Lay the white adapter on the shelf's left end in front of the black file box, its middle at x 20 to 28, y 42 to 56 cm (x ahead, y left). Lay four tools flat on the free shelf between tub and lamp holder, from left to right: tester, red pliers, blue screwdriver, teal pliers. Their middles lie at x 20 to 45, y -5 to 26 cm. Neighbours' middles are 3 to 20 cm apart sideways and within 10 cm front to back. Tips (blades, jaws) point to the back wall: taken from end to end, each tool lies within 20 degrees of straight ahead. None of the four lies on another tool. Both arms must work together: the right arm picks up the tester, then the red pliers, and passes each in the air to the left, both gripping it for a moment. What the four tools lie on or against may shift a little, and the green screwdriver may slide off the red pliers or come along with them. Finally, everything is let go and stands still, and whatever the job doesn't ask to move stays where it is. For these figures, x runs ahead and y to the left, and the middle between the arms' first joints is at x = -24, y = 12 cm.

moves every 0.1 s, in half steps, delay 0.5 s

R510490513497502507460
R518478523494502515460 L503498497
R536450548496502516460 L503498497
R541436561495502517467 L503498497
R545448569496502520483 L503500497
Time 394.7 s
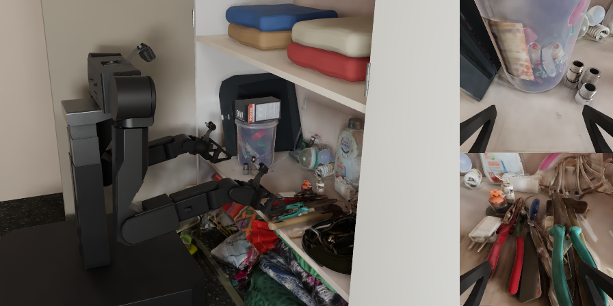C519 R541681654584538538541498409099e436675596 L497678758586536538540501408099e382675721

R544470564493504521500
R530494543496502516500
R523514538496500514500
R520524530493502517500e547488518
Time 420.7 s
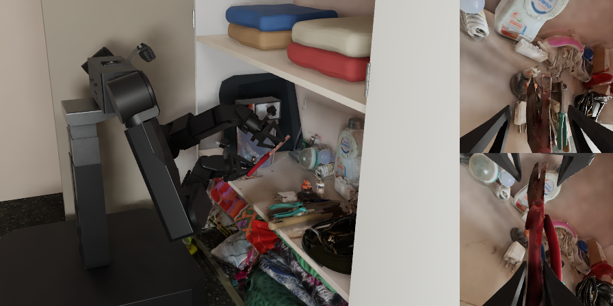C519 R523663683594513531530428437018e478663592 L547651706582553476522434428065e444654743

hold
hold
hold
L500498500501500498460
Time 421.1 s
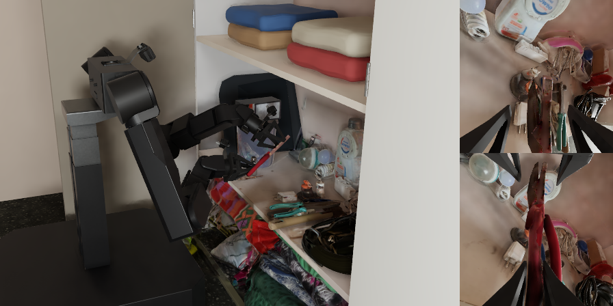C519 R523663683594513531530428437018e478663592 L547651706582553476522434429065e444654743

L500498500501500498460
L500500500500500500460
L500500500500500500471
L498500499500500500476
L500498500500500500476
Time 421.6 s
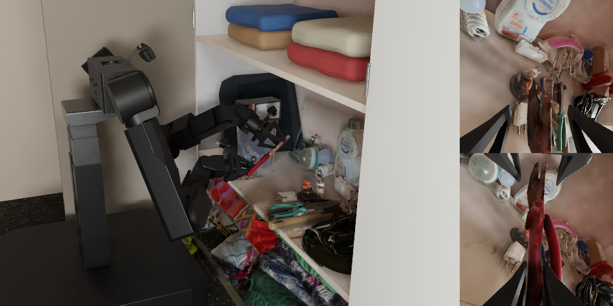C519 R523663683594513531530428437018e478663592 L547651706582553476522433429065e444654743

L500498500500502500476
hold
hold
hold
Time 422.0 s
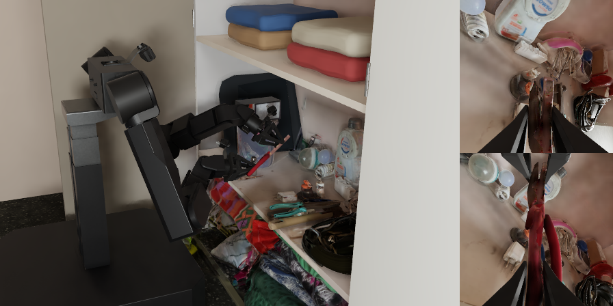C519 R523663683594512531530428437018e478663592 L548651706582552476522433429025e444654743

hold
R500500500500500500514
R500502500499500502513
R500502500499500502511
L499502502502498501477
L499502502500498500477
L498500499500500500477
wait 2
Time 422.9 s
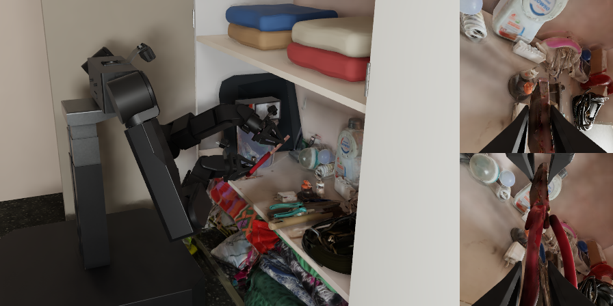C519 R523663683594512531530428438029e478663592 L548650706582552475521433429024e445654743

R483500493
R468498489
R462490482504500502500
R459494474506500507500
R485498463508504517500 L503512512508502506490
R510500456514506523500 L507524525517504511490
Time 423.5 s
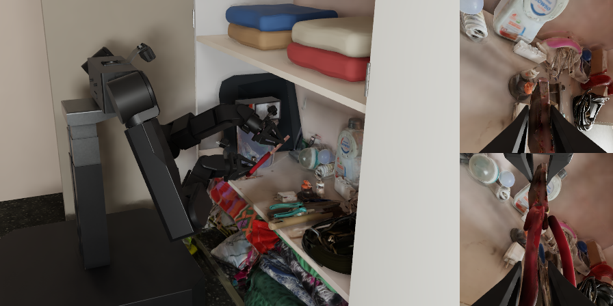C519 R523663683594512531530428438029e478663592 L548650706582552476521433429024e445654743

R538498447517510527500 L514534545528506516490
R553494438516514529500 L519546569534504521490
R534490460509510515500 L511540557522500516490
R533486468512506514500e502490479 L513532542521502513490
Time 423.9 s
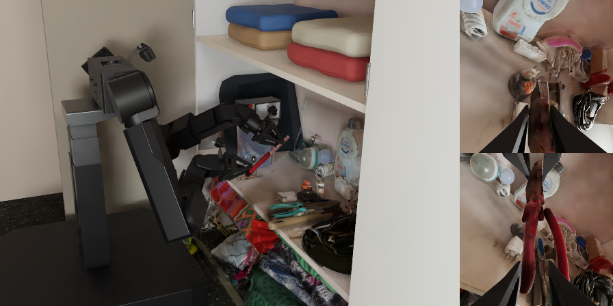C519 R519663679594516530532430436030e476663589 L547651706581553475521433429024e445653744

R543490464516508524500 L511540540527508518490
R536484465510510513500 L513524536521504513490
R537486468510508513500 L512524549522502514490
R542494463516508524500 L511538546528506521490
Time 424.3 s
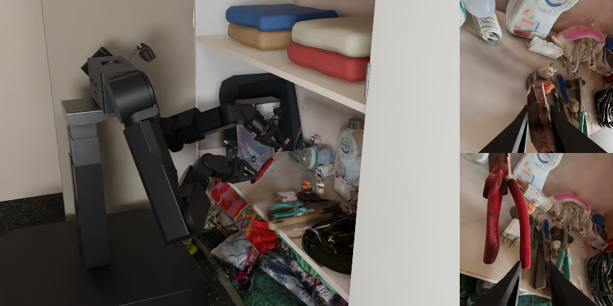C519 R525666669590534526542444428030e477660582 L550657713574564481524448418024e448647749

R538484466511508511500 L511526540521504513490
R544482469511508511500 L513528542518504514490
R545500476515508526500 L508544543523506523490
R568498472515512526500 L513556547527506529490
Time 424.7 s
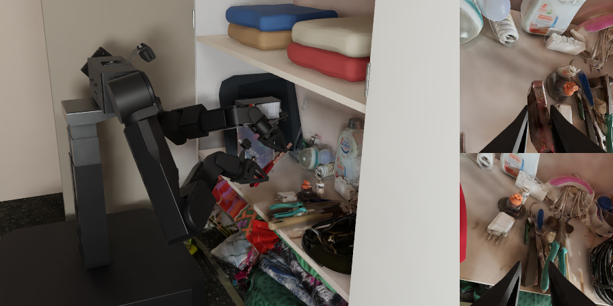C519 R531667663586546524545456422030e478657577 L551662718567573488524462411024e452641753

R581504473515514526500 L511560535519508532490
R579518482514516528500 L508566523515508532490
R578524485512516529500 L502570520514506530490
R552516494507510518500 L497550518509500519490e516498477
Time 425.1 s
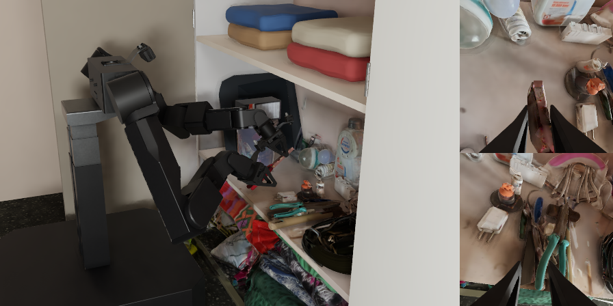C519 R538668657578558525548473417030e480654574 L553669724558581495522479405024e455635755

R544514499506508516500 L493538517504496510490e504508484
R538520503508506521500 L495534507500498506490
R548516501510510517500e514506530 L497532503498500506490
R533510499508508512500e508506523 L495526502
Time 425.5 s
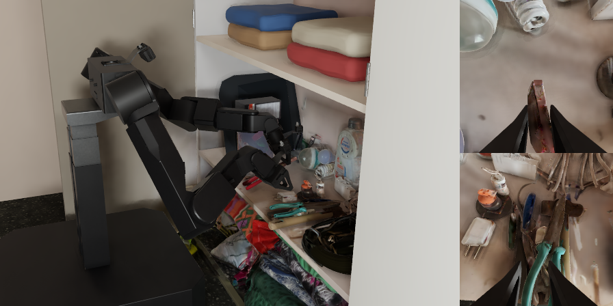C519 R549669654567569527546490412030e485650573 L555677729544590502518494402024e462628753

R521516502505506513500 L494524504
R520512504506504511500 L495526502
R523506508507504509500 L494528500
R517508505505504509500 L492528499
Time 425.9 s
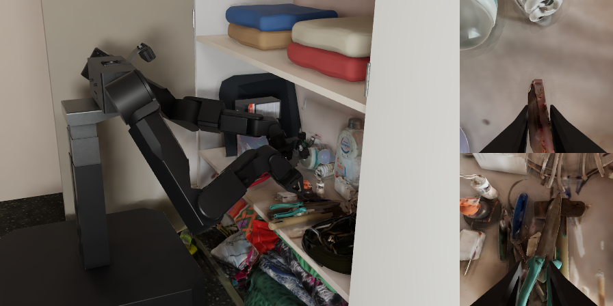C519 R560672653558577528541502409030e489649577 L556684731536593506516500401024e465627750

R515508506505504509500 L490528498
R508508506502502505500 L488532497
R506504507 L489536495
R501502509 L487536495498498506490
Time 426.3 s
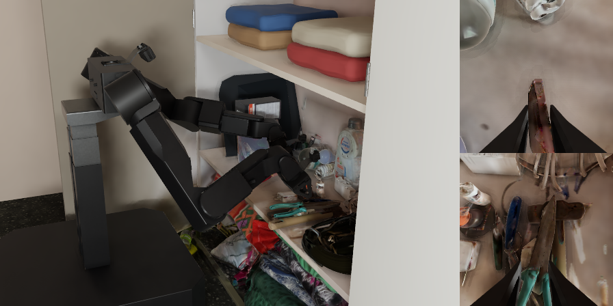C519 R565674652553580529538508408030e491649580 L556686732536593506516501401024e465627749

R501502509 L486530496498498506490
R501502509 L487526495
R501502509 L487524495
R500502506 L487524495
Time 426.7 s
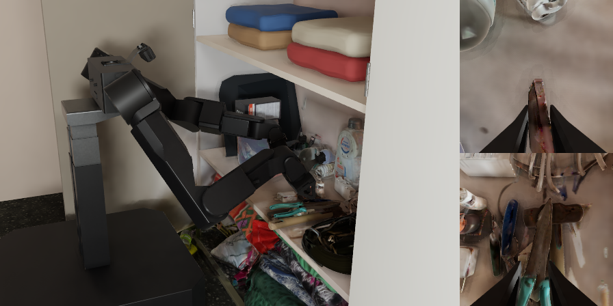C519 R567675651551581529536511407030e492649581 L557687733536593507516501401024e465627748

L487524495
L491518496
L497508497
hold
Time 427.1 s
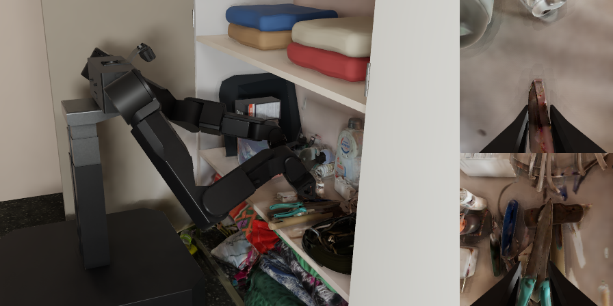C519 R567675652550581529536511407030e492649581 L556688733536593507516501401024e466628748

hold
hold
R500500500500500500518 L501500498500500500540
R500500500500500500518 L501500498500500500540
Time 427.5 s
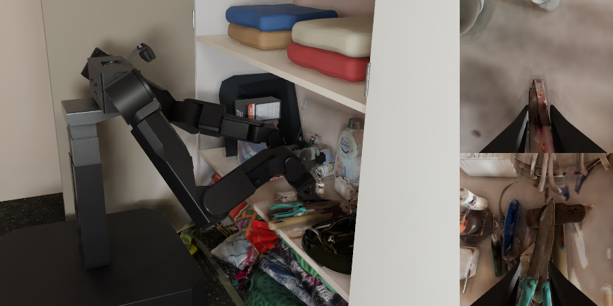C519 R567675652550581529536512407030e492649582 L555691733534594506517500401024e465629747

R500500500500500500510 L501500498500500500540
L499500502500500500521
L498500504500500500506
hold
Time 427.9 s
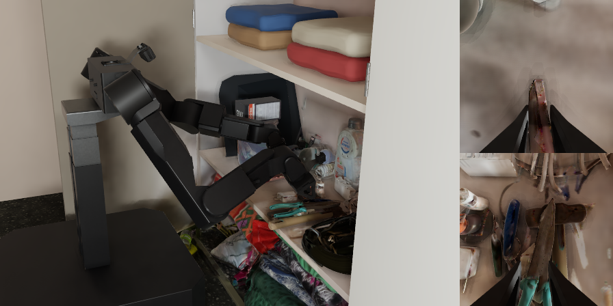C519 R567675653550581530536512407030e492649582 L555691733534594506517500401024e465629747

hold
hold
hold
hold
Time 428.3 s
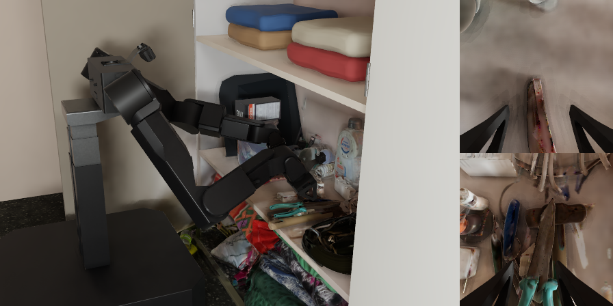C519 R567675653550581530536512407047e492649582 L555691732534594506516500401069e465629747

R506506500502508501500 L497484497
R513512499500516500500 L492470494
R522516500500522500500 L487452479501502492500
R525518502500524500500 L483444464501504487500
R522520500500518500500 L478450439501510481500
R517520501500510500500 L477456427503512477500
R513516495497510501500 L475466431501512481500
R515512495497506501500 L475474431501512481500
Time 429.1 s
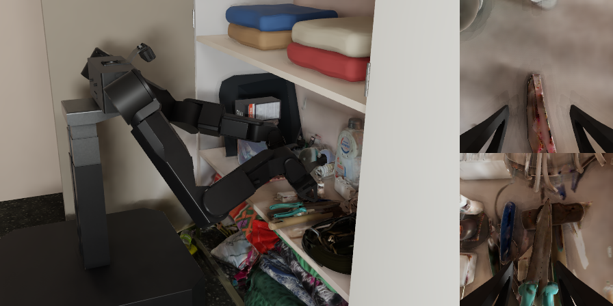C519 R569677652552581526529512405047e492650584 L554689732534594506518500402070e464629748

R514510502 L477472432503510477500
R512512498 L475478431504510480500
R507512499 L483492423504512480500
R506510500 L494500417503512477500
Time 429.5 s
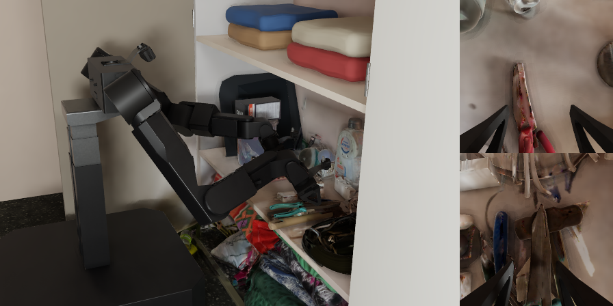C519 R572680653555581520518513402047e493652590 L550680723544590506517498401070e460633751

R506506502 L493506419501510483500e492538457
R504504502 L497510416500510485500e494538452
L503512427498508484500
L507510442502506486500
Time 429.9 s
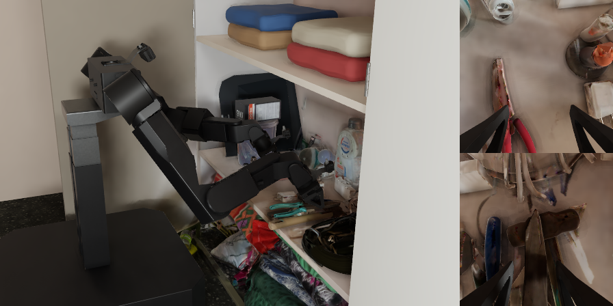C519 R575682653555581518516511402047e494652592 L546676712556582506513499401070e456639750

L505510457503504488500
L501514472502502494500
L497518477503502497500
L500514478504502495500
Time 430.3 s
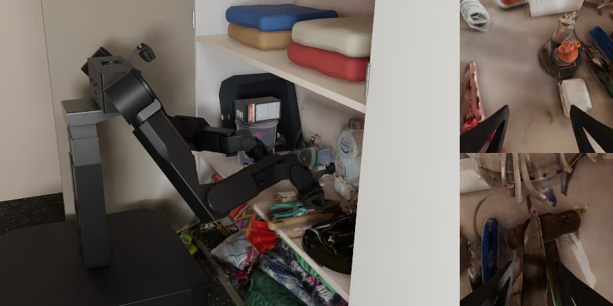C519 R576684653555581518516511402047e494652592 L545678700566575505508499400070e455645744

L500512474
L499512476503504497500
L501510481502504494500
L499512482
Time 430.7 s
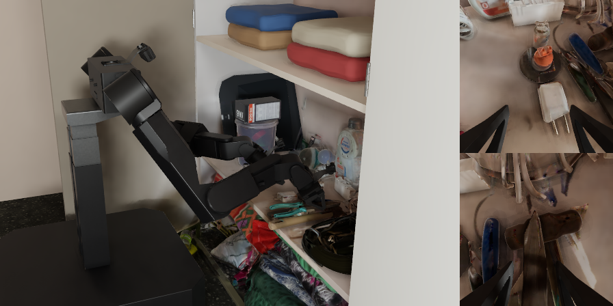C519 R576684653555582518516512402047e494651592 L547678691573568503506498400070e455648737

L500512480503502499500
L501508481
L498508488
L498508495
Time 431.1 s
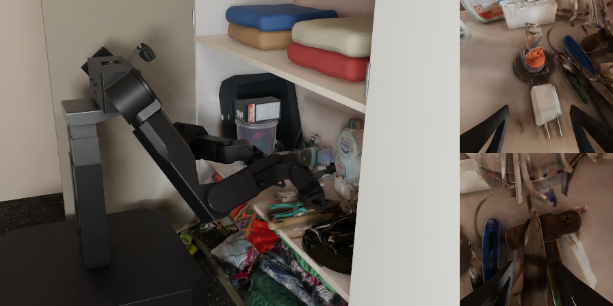C519 R576684653555582519516512402047e494651592 L548679688575566502505498400070e455649735

L498506495
L498504495
L498504495
L500504496
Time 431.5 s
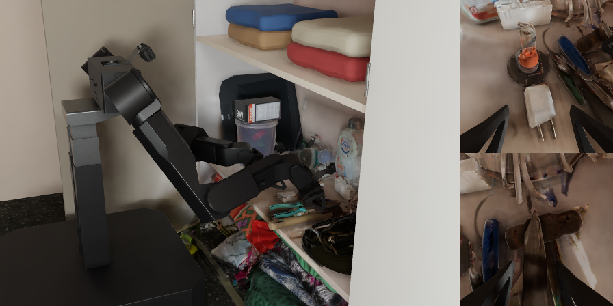C519 R576684653555582519516512402047e494651592 L548680686576565502504498400070e455650733

hold
hold
hold
hold
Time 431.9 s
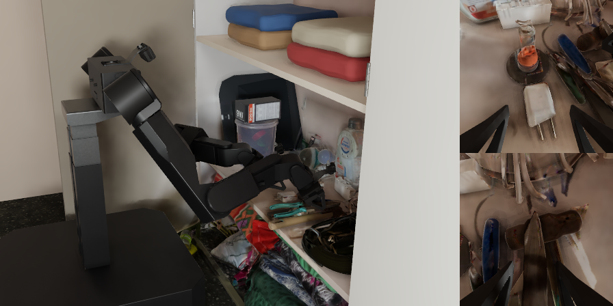C519 R576684653555582519516512402047e494651592 L548680686576565502504498400070e455650733

R500500500500500500460 L504510500501496498500
R501500498500500500460 L508524501501494498500
R500500500500500500467 L507538499499494502500
R499500497500502500475 L507538505498492504500
R500500500500500500475 L508530508498494504500
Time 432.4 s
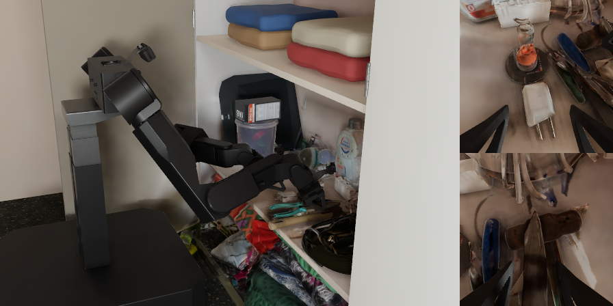C519 R576684653555582519516512402047e494651592 L548681685576565502503499400070e455650732

R500500500501500498475 L509520508
L509516508
L508516508
L507512505
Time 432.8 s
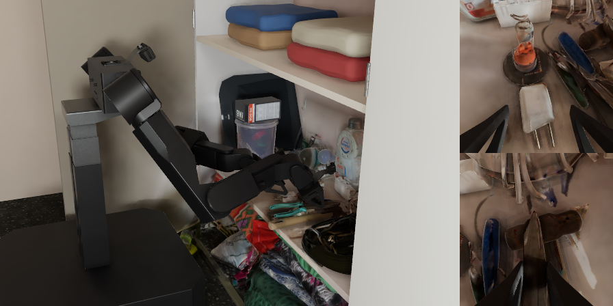C519 R576684653555582519516512402025e494651592 L549685684577563505506501400070e455651730

L506512507
L508514508
L506510507e509490499
L504506506e510490502
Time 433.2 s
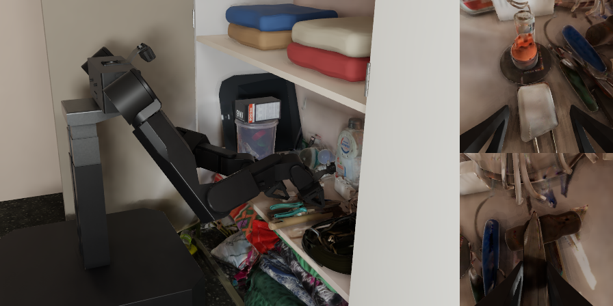C519 R576683653555581519516512402025e494651592 L551689685577563506507501400070e456652727

L506494507
L505494509
L505494509
L505494509
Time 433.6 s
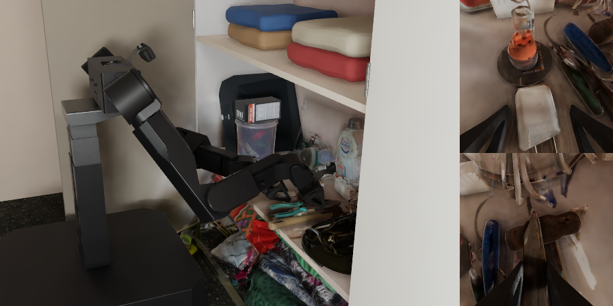C519 R576683653555581519516512402025e494652592 L552691685577564505507500400070e456652726

L506494507
L507492505
L505494504
L503498503
hold
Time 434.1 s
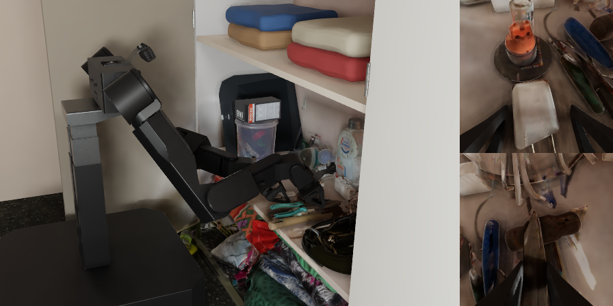C519 R576683653555581519516512402025e494652592 L552692684576564505508499400070e456651726

hold
hold
hold
L501498503500498500460
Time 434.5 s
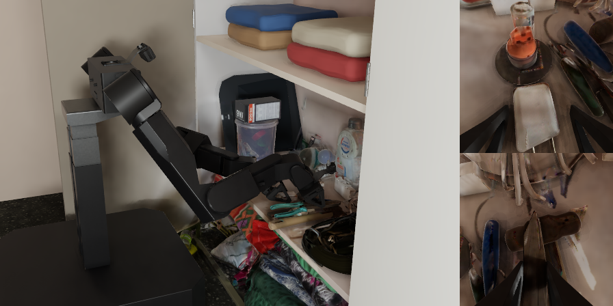C519 R576683653556581519516512402025e494652592 L552692684577564505508499400070e457651726

L500498500500498500460
L500498500500498500460
L500500500500500500460
L500500500500500500460
L500500500500500500460
hold
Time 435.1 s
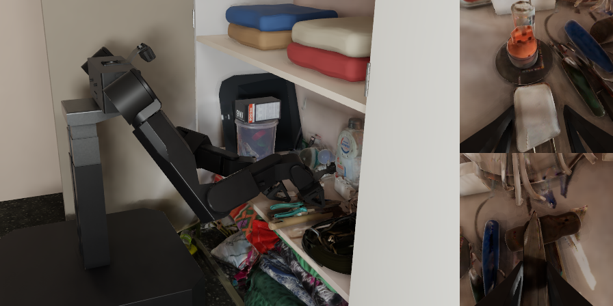C519 R576683653556581519516512402025e494652592 L552692685576564506508499400055e457651726

hold
hold
hold
L496488498
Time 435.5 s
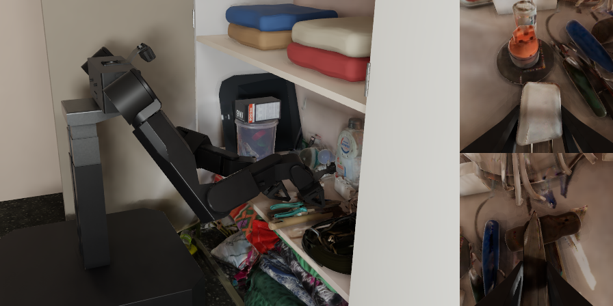C519 R576683653556581519516512402025e494652592 L552692685576564506509499400043e457651727

L492476499
L481462503501496498490
L471448507500494494490
L458452517499492491490
L448462526499488491490
L449476524498488495490
L442490519497486497490
L436492523498484495490
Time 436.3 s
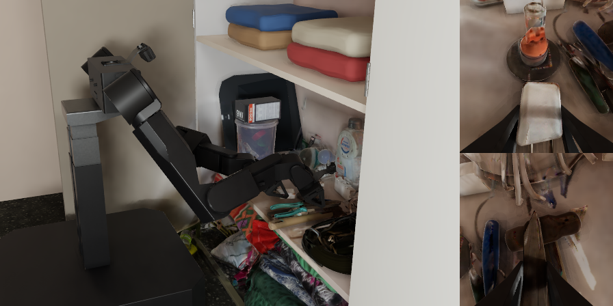C519 R576683653556581519516512402025e494652592 L550690687574566510512500401043e457651728

L434492528498484495490
L453498515499492497490
L453496513499492497490
L443490526499484497490
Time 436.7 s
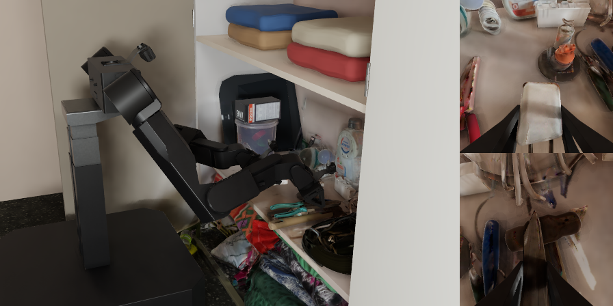C519 R576683653556581519516512402025e494652592 L543680697576561521526501403043e453651734

L434494533497484497490
L454500517499492497490e458526506
R497492501 L453500515498492499490e452534499
R496482500 L440504529491480501490
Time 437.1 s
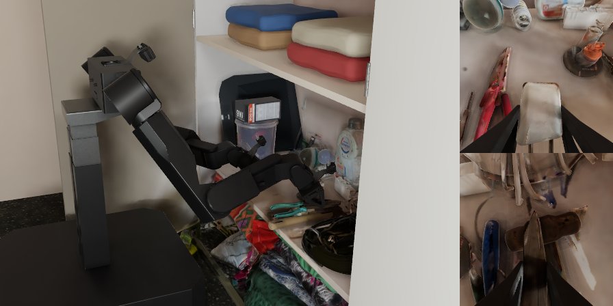C519 R576683653556581519516512402025e494652592 L534678705575558532538501408043e448653739

R496476498 L441492538495480496490
R502482496 L462492527499490497490e454526502
R498480495 L463504526497490501490e441538490
R492470494496500498490 L447512538489478500490
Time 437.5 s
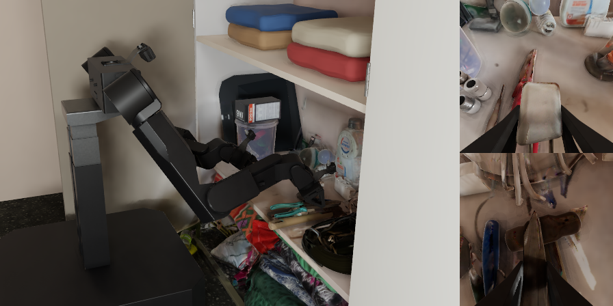C519 R576683653555581519515512402025e494652592 L525675712572555542549503413043e444654742

R492460499 L448506545492478499490
R482460506495494496490 L454498557497476497490e435536483
R472462514495494496490 L451508564496476500490e425542472
R466462523496492494490 L444524556490474504490
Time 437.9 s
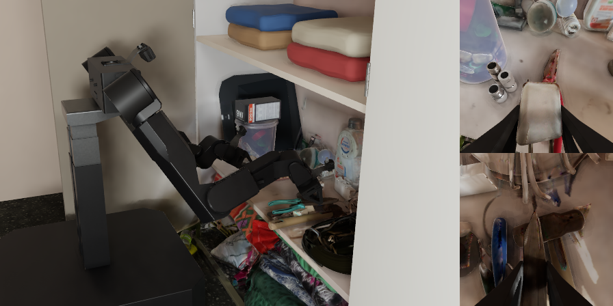C519 R574681654554582520516514402025e494651592 L517673721568553551559503419043e438658744

R463472536496490494490 L455508550494476500490
R459480546495490496490 L461502557494476498490e452526471
R457486551494490498490 L459504561496476498490e447530460
R460490568497488497490 L448520552491472501490
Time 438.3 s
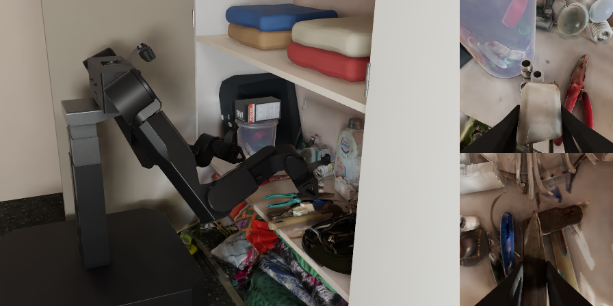C519 R571677655553583520516513402025e494651592 L511672730561552560569501428043e430663743

R466490575497488497490 L454514552493476501490
R474488572497490497490e521490542 L459508561496476500490e469516470
R480484574498488495490e525486543 L461510566496476500490e471518460
R481486570495488496490 L455526559488472502490
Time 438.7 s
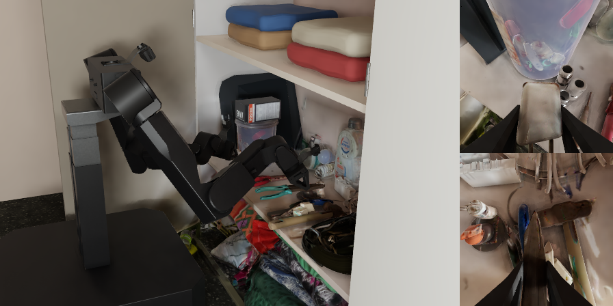C519 R564671660554582519521509403025e495651592 L503674744549554568581501441043e420667740

R477494570496492498490 L464522559490476502490
R486504568494492498490 L469520567492476503490e497504488
R497512559494492498490 L471520573494476504490e500504485
R504514552493494497490 L475520570491476501490
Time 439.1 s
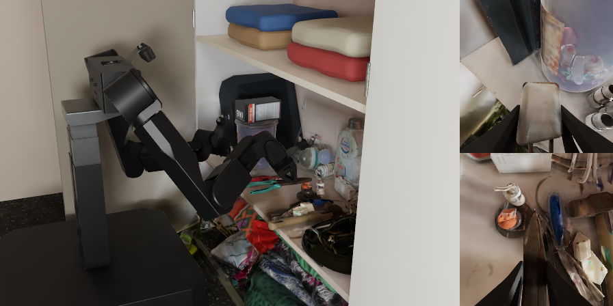C519 R555671675553582522529507404025e496652601 L495676758535556575591500458043e413671735

R520526550493492497490e518482540 L487520566493482501490
R535538550493490497490e520480541 L488516575497484501490
R535540530491496501490 L486512568499486502490e507494514
R532546516493500501490 L487514555501490503490e504498506
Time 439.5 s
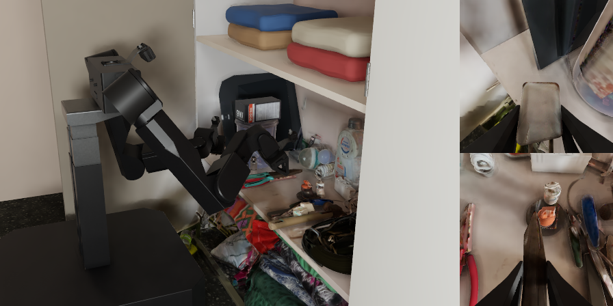C519 R549671689552582525536506407025e498651611 L488679770521560577596500473043e411672733

R527546514 L495518537
R525540508495500502490 L501518529
R521528507 L498510525
R519520501 L497508523
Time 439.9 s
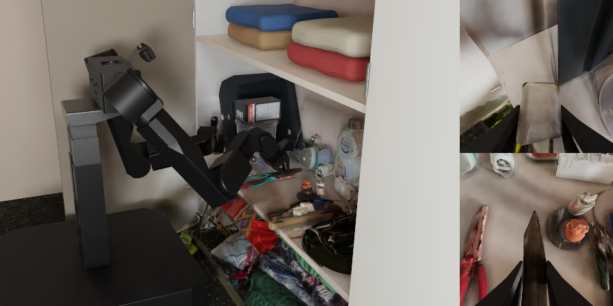C519 R552675700552581527543503410025e500650618 L485684783513565575599499484043e413671735

R515516500 L496508520
R512516498 L496508516
R509518499 L496506516
R507518499 L498506514
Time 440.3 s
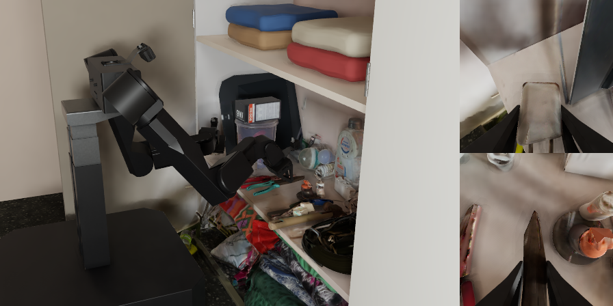C519 R555684703551582526545501410025e499650622 L485687789510565575599499487043e414671736

R503520497 L498506514
R503522497 L498508514
R502522496 L497506512
R500518496 L496502509
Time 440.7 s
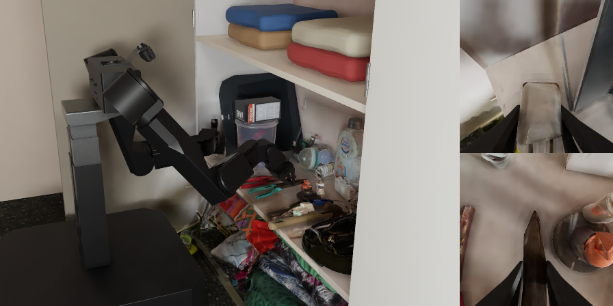C519 R557687704552581526544500410025e499650623 L485689791510565575599499487043e414670736

R500512496 L498498506
R500510496 L498498506
R500510496 L498498506
R502508496 L498498506
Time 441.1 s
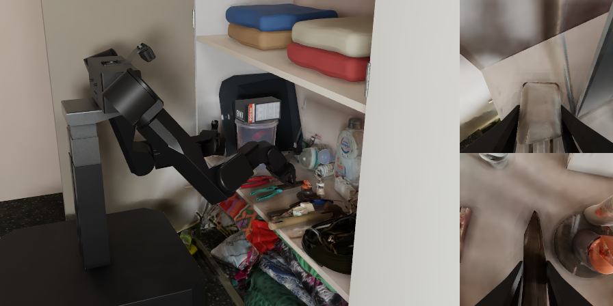C519 R558688704553581526544500410025e499650624 L485691793510565576599500487043e414670736

R501506498 L498498504
R499506497 L498498504
R499504497
hold
